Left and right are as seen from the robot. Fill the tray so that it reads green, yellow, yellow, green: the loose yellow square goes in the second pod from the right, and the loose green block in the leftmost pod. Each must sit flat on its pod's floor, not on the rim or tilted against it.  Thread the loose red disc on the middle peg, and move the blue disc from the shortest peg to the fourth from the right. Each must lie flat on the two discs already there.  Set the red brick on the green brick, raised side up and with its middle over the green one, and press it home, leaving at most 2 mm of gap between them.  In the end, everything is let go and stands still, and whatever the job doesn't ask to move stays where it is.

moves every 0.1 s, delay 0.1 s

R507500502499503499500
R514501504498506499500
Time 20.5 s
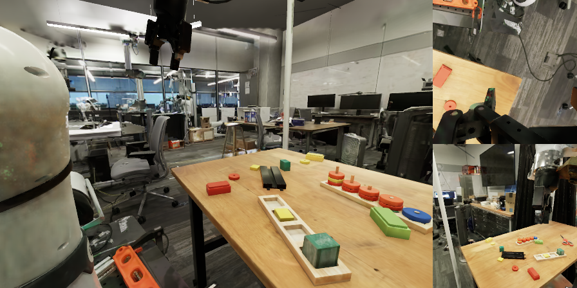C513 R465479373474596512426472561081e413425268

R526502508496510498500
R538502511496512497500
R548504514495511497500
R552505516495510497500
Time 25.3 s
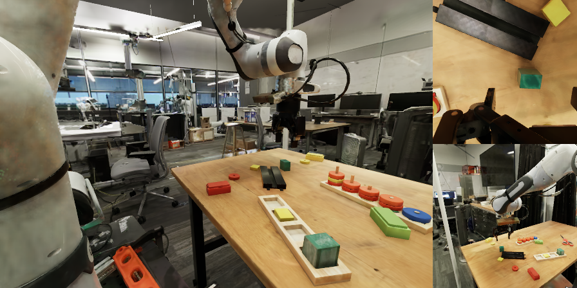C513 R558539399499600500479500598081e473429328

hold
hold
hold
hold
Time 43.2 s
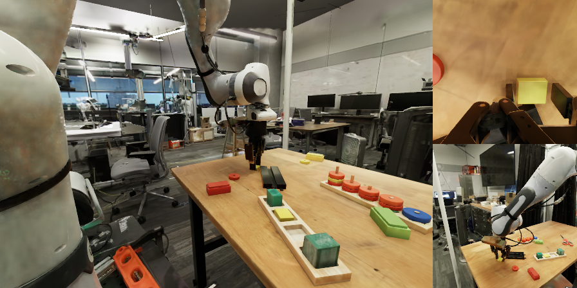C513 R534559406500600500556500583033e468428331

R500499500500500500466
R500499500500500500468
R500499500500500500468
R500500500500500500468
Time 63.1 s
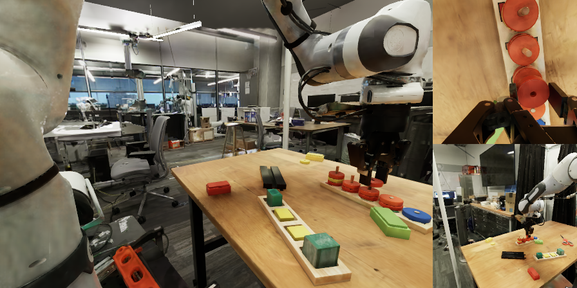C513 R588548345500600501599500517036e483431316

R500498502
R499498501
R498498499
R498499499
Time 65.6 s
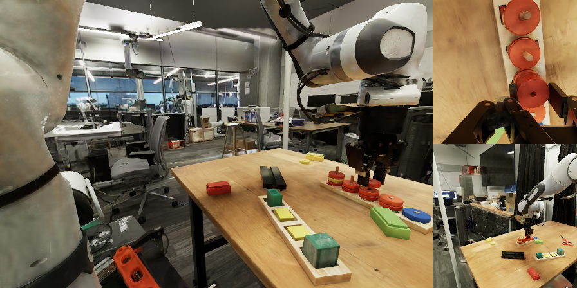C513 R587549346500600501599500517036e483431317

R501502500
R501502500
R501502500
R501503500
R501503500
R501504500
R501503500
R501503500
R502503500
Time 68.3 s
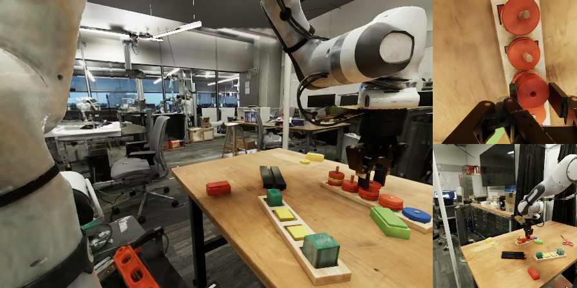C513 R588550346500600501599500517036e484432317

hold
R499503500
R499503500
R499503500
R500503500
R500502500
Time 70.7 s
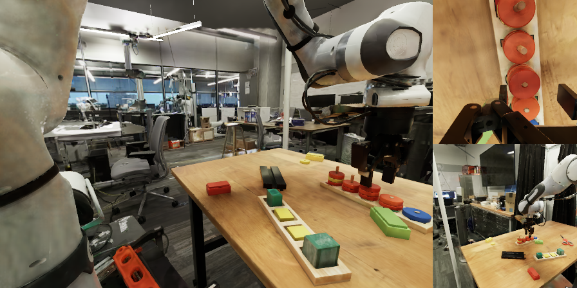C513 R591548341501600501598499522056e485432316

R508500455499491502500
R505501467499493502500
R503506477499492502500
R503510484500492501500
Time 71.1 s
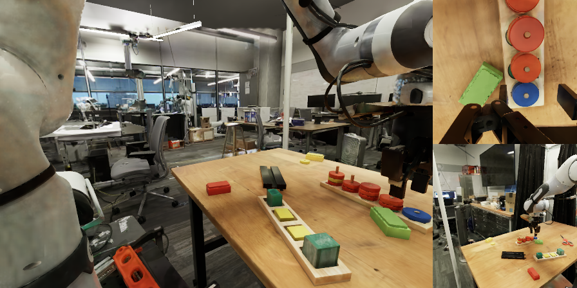C513 R594548330501600500596499527056e486432312

R503513487500492501500
R504511489500493501500
R504511492500495500500
R505510495500496499500
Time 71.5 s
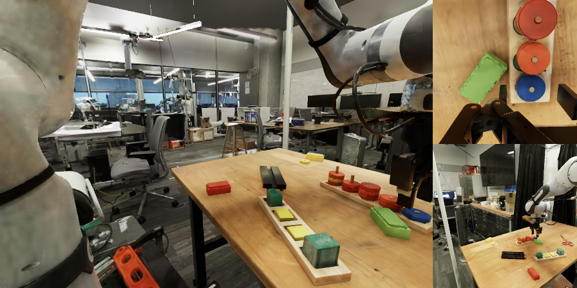C513 R593552327499600500595501531056e487433312

R504511497500497499500
R503510497500497499500
R503510497500497499500
R503510497500497499500
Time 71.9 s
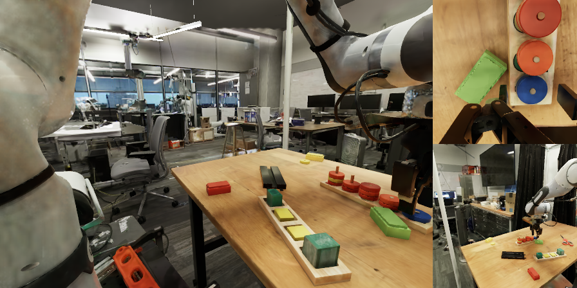C513 R594554327499600500595501531056e488434312

R502508497500497499500
R502505498500497499500
R502503498500497499500
R502501498500497499500
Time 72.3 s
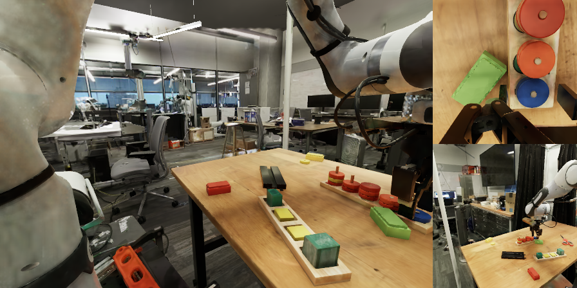C513 R594556327499600500595501531056e489435312

R502501498500497499500
R501501498500497499500
R501501498
R500501497
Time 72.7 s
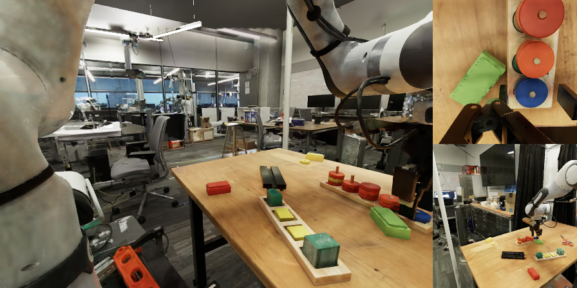C513 R594556327500600500594500533056e489435312

R500501497
R499501498
hold
hold
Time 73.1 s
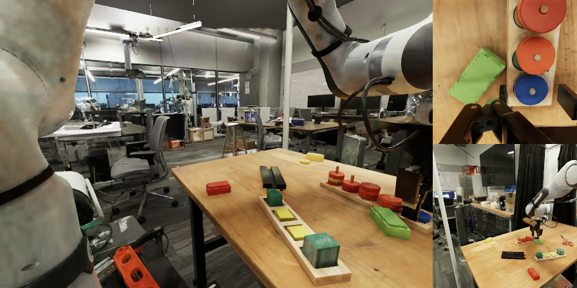C513 R595556326500600500594500534056e489435312

R498500501
R498500501
hold
hold
hold
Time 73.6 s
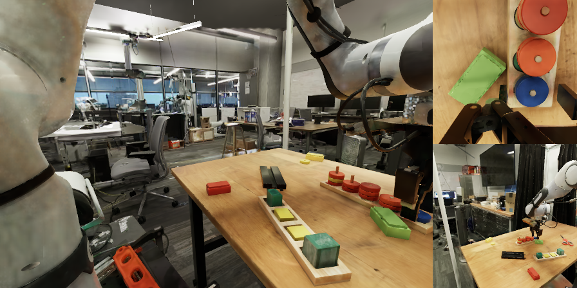C513 R594556326500600500594500534056e489435313

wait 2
R499499500500500500460
R499499500500500500460
R499499500500500500460
R500499500500500500460
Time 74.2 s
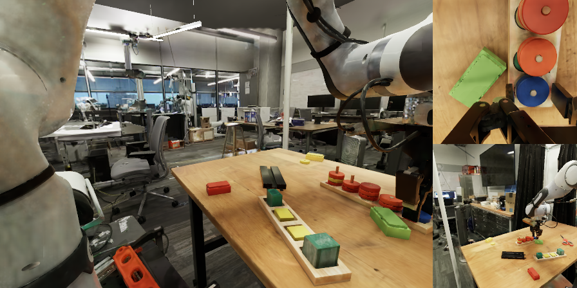C513 R594556326500600500594500534036e489435313

R499499500500500500463
R500499500500500500463
R500499500500500500463
hold
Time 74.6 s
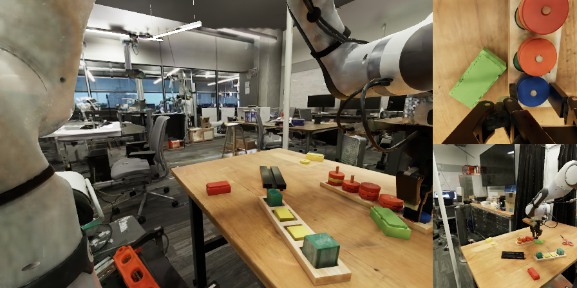C513 R595556326500600500594500534036e489435313

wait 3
R499497500
R499495500
R499491500
R499487500
R498481500500496501490
R497476499500492502490
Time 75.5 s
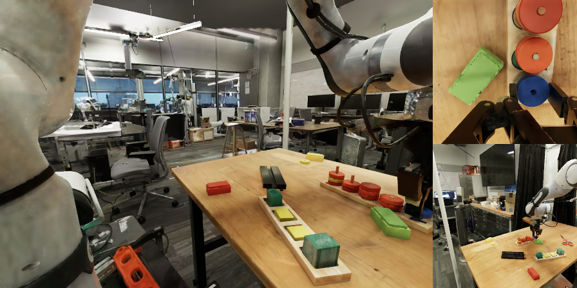C513 R595552327502600501594498535036e487433312

R493468507499488502490
R491462515499486502490
R488466528499487502490
R485473536498488502490
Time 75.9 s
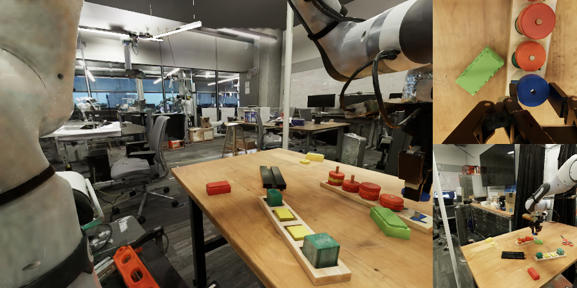C513 R594544331502600502590498544036e484431312

R484481540498488502490
R489490528497491502490
R489496527497491502490
R489499525497492502490
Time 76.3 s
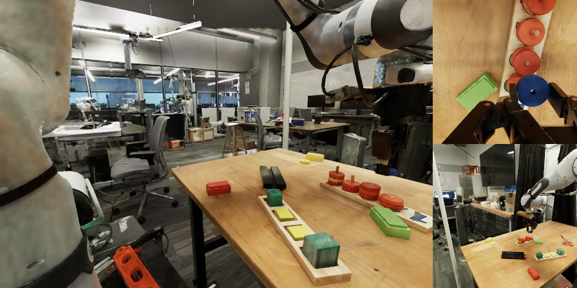C513 R590539343501600503585497552036e480429314

R489500526497492502490
R491500520497493502490
R493502516497492502490
R494503512497492501490
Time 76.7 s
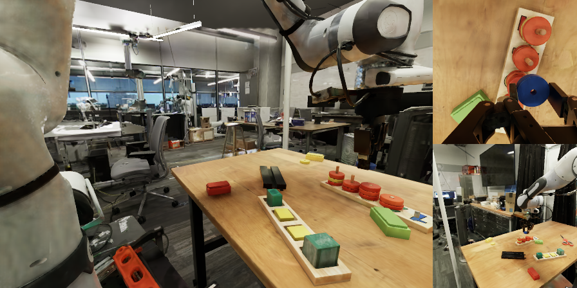C513 R586539351501600503582498557036e480429316

R495505511497491501490
R496505508497492501490
R498508505497494501490
R500510501497496501490
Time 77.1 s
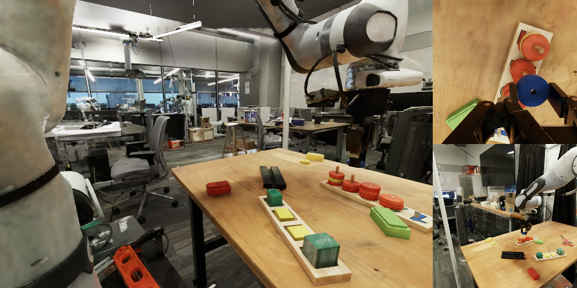C513 R585540355500600502578498562036e479429316

R502513499497497501490
R503513499498498501490
R504513499
R504514499
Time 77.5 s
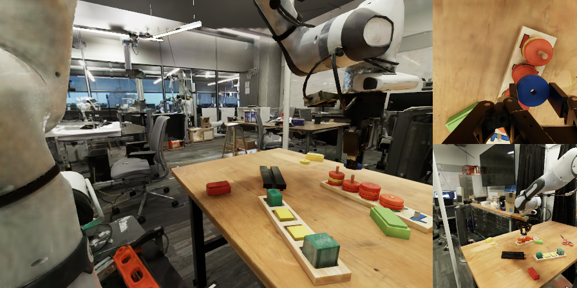C513 R584542355499600502578500563036e480429317

R505511499
R505509500
R505507500
R505506500
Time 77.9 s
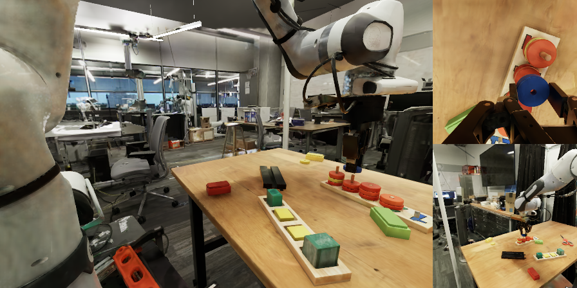C513 R584543355499600501578500563036e481430317

R505505500
R505505500
R505505500
R505504499
R505502499
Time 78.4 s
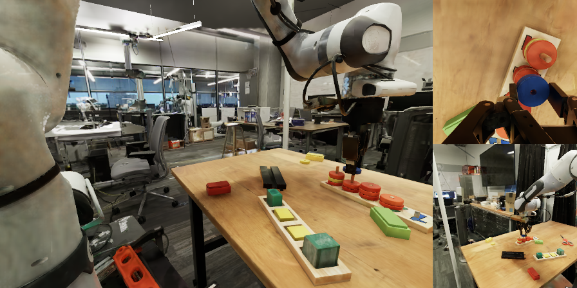C513 R584545355499600501577500564036e481430317

R505499499
R504498500
R502498500
hold
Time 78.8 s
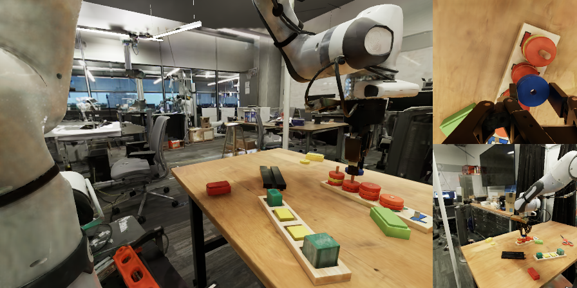C513 R585544355500600501577500564036e482431317

hold
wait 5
R499500500
R499501500
hold
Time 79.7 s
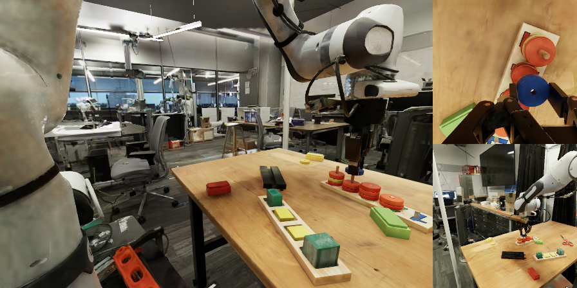C513 R585545355499600501577500564036e482431317

R500502501
hold
hold
R500501501
hold
R500501501
hold
R500502501
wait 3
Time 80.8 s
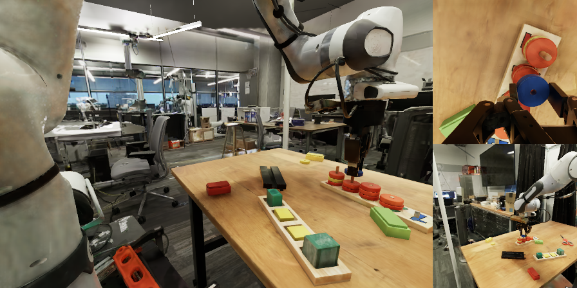C513 R585546355499600500577501564036e482431318

R501501500
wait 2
R501502500
R501502500
R501502500
R501503501
R501503500
R500503500
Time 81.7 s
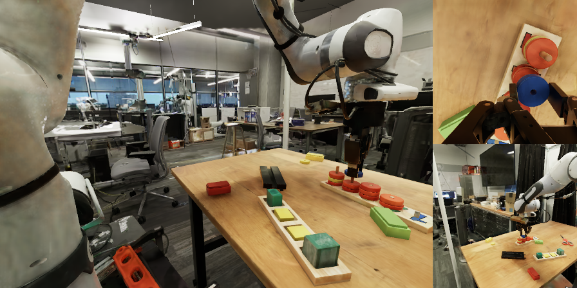C513 R585546355499600500577501564036e483431318

hold
hold
hold
hold
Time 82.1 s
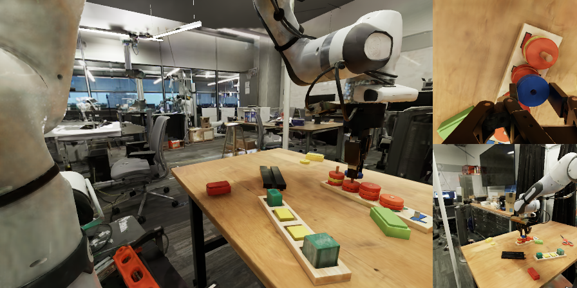C513 R585547355499600500577500564036e483432318

R499501500
R499502500
R499504500
R499506500
R499507500
R498508500
R498508500
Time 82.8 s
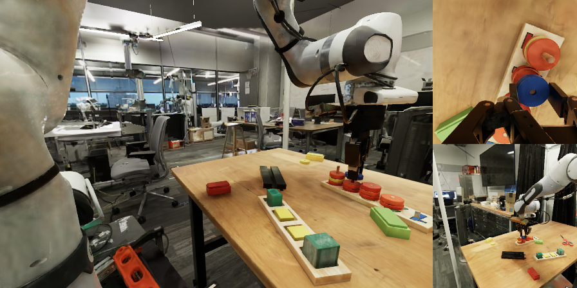C513 R585548355499600500577500564036e484432318

R498507500
R497506500
R497505500
R497504500
